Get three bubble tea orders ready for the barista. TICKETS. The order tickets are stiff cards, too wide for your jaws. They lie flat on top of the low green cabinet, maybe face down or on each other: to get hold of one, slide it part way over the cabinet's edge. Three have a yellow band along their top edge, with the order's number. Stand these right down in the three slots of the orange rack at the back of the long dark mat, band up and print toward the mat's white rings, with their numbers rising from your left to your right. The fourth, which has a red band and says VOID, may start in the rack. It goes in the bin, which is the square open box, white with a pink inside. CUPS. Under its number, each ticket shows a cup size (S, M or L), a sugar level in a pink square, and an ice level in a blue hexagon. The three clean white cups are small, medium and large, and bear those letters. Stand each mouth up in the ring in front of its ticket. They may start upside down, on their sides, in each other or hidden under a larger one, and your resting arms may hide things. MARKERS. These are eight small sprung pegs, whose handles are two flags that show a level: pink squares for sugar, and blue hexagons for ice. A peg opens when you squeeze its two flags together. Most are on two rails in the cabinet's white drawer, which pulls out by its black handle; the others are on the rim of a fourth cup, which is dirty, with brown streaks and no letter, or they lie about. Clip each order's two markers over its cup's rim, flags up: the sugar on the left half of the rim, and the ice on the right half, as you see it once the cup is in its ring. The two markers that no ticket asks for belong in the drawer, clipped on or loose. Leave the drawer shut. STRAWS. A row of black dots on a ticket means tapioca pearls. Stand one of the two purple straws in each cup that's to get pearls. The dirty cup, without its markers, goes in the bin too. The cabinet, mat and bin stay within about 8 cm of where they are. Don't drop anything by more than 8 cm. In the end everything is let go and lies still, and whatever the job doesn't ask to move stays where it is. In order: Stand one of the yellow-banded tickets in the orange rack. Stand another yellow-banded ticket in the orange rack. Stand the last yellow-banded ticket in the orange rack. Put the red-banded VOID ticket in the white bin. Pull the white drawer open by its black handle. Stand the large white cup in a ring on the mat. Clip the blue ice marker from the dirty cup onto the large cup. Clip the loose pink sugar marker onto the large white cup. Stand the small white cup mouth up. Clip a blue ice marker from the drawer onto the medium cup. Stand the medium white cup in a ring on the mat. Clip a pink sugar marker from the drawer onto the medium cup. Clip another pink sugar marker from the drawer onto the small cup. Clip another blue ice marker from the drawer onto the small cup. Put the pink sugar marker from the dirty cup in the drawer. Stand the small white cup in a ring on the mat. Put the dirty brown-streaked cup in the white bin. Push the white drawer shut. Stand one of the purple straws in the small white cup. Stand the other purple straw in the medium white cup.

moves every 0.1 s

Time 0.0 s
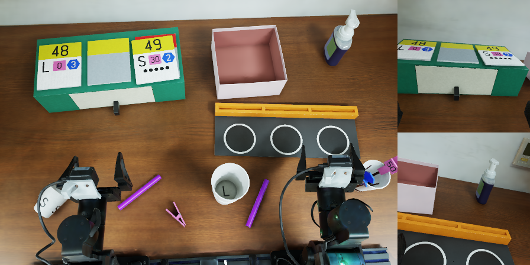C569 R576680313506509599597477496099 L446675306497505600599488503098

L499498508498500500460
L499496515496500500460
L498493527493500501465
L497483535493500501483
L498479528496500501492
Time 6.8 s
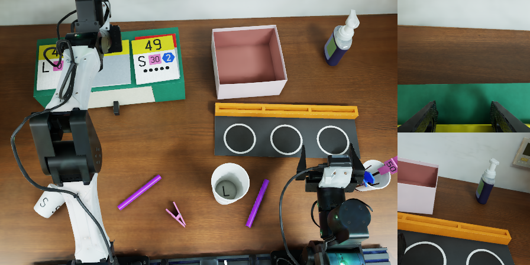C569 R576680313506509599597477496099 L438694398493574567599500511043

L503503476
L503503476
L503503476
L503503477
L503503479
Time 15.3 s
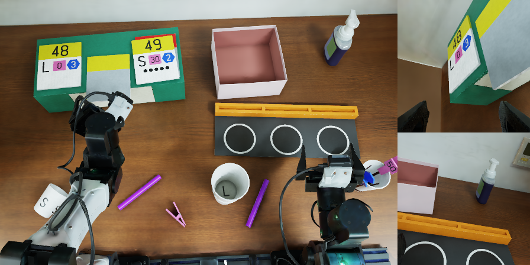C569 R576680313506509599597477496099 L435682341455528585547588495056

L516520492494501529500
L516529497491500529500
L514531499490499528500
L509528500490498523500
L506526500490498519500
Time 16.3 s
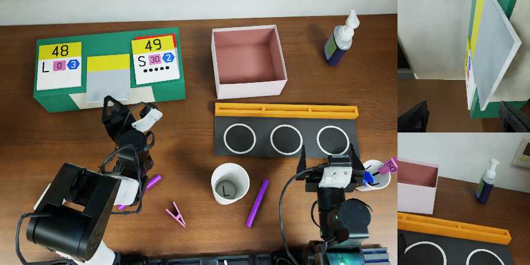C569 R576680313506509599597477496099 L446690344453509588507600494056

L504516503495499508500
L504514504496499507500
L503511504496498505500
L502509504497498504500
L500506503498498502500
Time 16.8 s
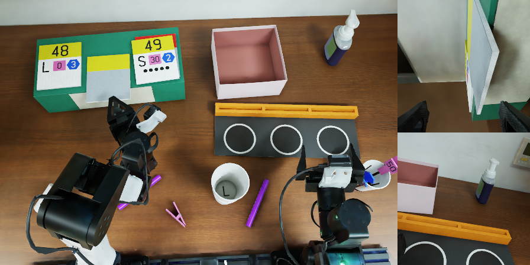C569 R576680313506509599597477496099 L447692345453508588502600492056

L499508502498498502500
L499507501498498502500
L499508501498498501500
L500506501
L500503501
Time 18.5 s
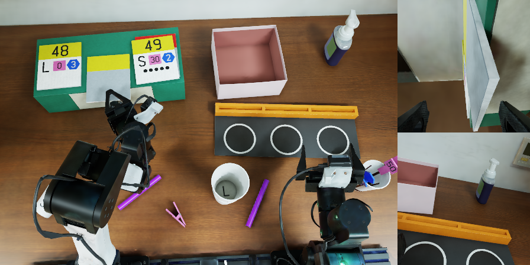C569 R576680313506509599597477496099 L444694351450508586501600492056

L495502509
L494502510
L493503509
L493503509
L494503508
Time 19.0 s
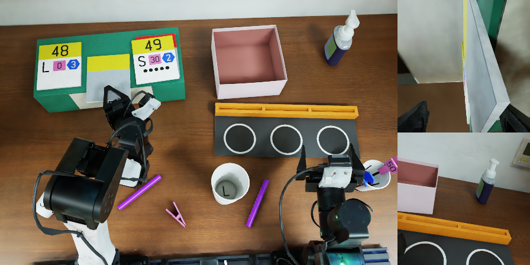C569 R576680313506509599597477496099 L442694354450508586501600492056

L496502506
L497502504
L497503502
L497503502
L497503502
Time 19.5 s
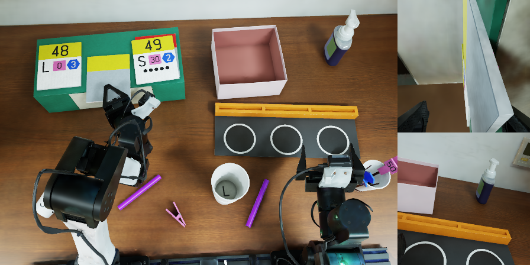C569 R576680313506509599597477496099 L442695355451508587502600492056

L497502502
L498502501
hold
hold
hold
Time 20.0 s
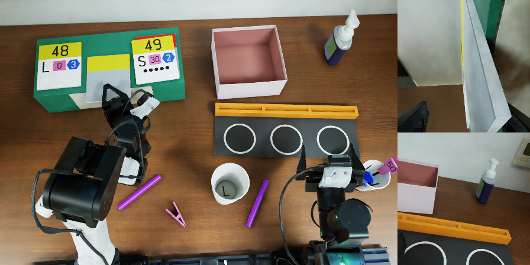C569 R576680313506509599597477496099 L442695355452508587501600491056

L499500500500500500491
L499500500500499500491
L499500500500499500482
L500500500500499500482
L500499500500499500482
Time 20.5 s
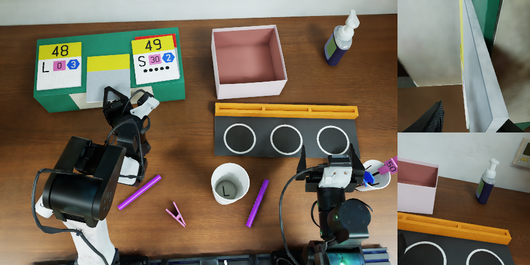C569 R576680313506509599597477496099 L442695355452509587501600490030

L500499499500499500482
L500499499501500500482
L500499499501500500486
L500499499501500500490
L500499499500500500494
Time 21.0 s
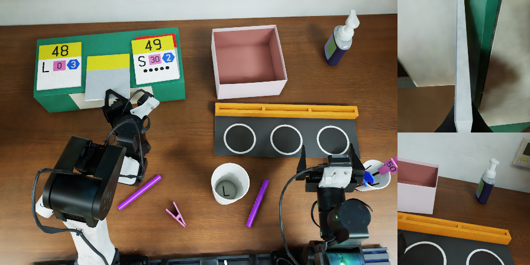C569 R576680313506509599597477496099 L442695355452509587501600490005

L500500499500500500495
L500500499500500500495
L500499499500500500495
L500496499
L500493499
L500488499
L500484499
L500480500
L500477500
L500479500503500499495
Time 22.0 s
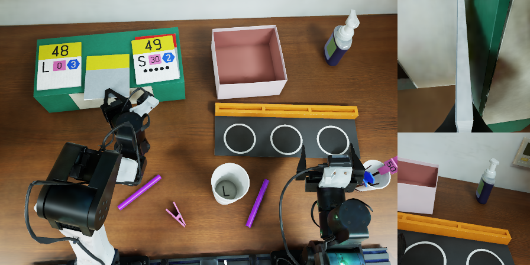C569 R576680313506509599597477496099 L442693355452511587500599487005

L500481501504500499495
L500486501504500499495
L500488501503500500495
L500488501
L500488501503500499495
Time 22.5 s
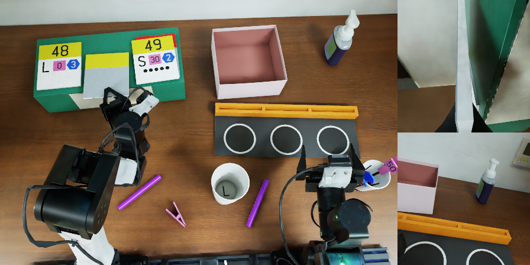C569 R576680313506509599597477496099 L442692355452510587500599488005

L500488501503500499495
L500491501
L500496501
hold
hold
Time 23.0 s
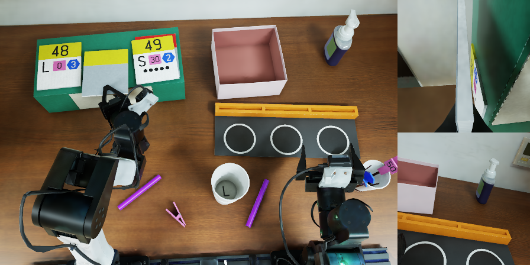C569 R576680313506509599597477496099 L442689355452509587500600490005

hold
hold
R498497501497499505460 L507497498500505498495
R495495501493498509460 L514494495499510496495
R493489502490498515460 L523491490499517493495
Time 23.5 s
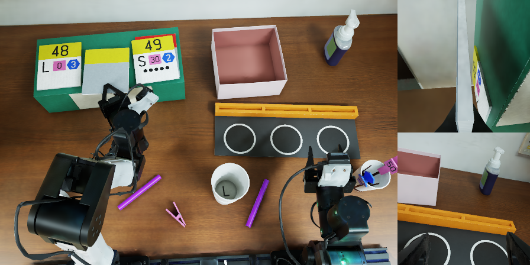C569 R575683313505518598598480498054 L443686355455509589501599490005

R490477502491497519476 L531493486498522492495
R489474503491497522488 L537498485497526491495
R487475503490496524500 L540500485497528491495
R488477503490497524500 L541501485496529490495
R486477504490497524500 L542502484496529490495
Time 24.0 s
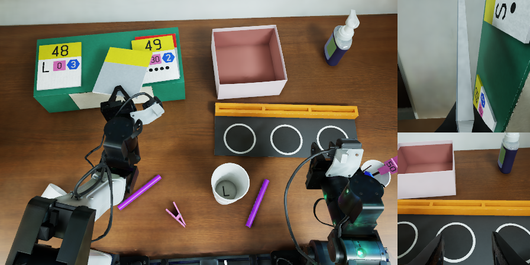C569 R572679313496538592600506502037 L454680349483514598508599488005

R486477504490496524500 L543502483496529490495
R486477504490496525500 L543503482495529490495
R485477504490496525500 L542505482494530490495
R483478504490495524500 L541505481495529490495
R484478504490495524500 L539507481494529490495
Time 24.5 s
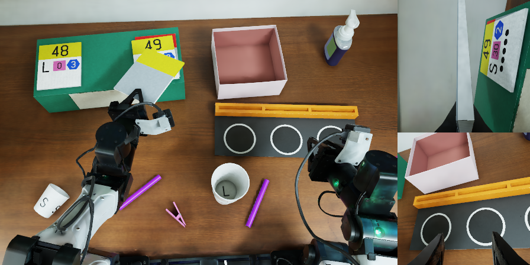C569 R568675314480553583594535500037 L468674344518515597515597482005

R484478504490496524500 L539509480493529491495
R484478504490496524500 L539509479493529491495
R484479504490495524500 L540507478494529491495
R484480504490495524500 L539505478494529490495
R484480504490495524500 L538505479494529490495
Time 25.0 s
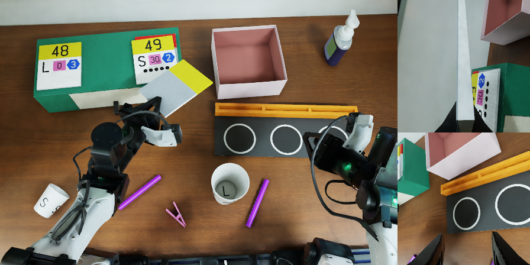C569 R563673314461561569580560491037 L481673338550516585518595473005

R484480503490495523500 L538504479495529490495
R484478504491496523500 L539503480495529491495
R485479504491496523500 L538504481494529491495
R486481504490496523500 L538503481494529491495
R486482504490496523500 L538503479495530490495
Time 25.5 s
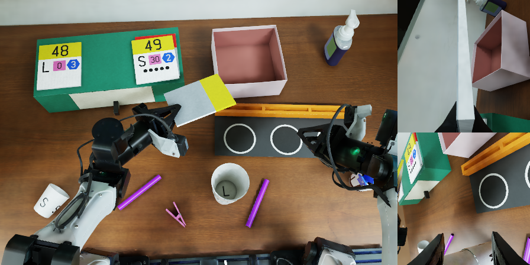C569 R558671315442561554560577479037 L493671332576510565518592465005

R486482505490496523500 L539504478494530491495
R486482505490496524500 L539507477493530491495
R487483505490496524500 L539507476493530491495
R488483505491497523500 L537509476492529492495
R489483506493497521500 L533511477491527493495
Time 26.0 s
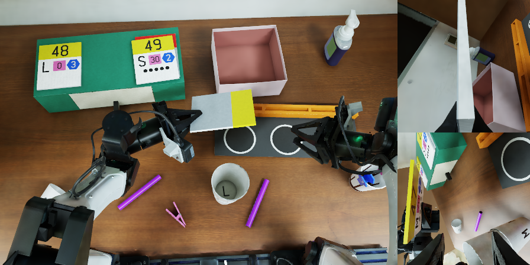C569 R553670315424552540538585463037 L505669326593500537516589458005

R492483506496498517500 L527510480492522495495
R494484506497498515500 L522511483492519496495
R495484505497499513500 L519511485493517497495
R496486505498499512500 L517512487493515498495
R497487505499499510500 L515513488493513499495
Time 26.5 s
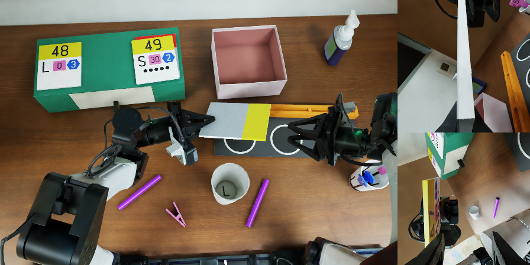C569 R550669315416543533525585455037 L512669322598495518513587453005

R497487505500499509500 L514512489494512499495
R498487506501499508500 L512512491494510499495
R496488506498499512500 L509513492494508500495
R494488506495498516500 L507513494494506500495
R495489506497498514500 L506512495495504501495
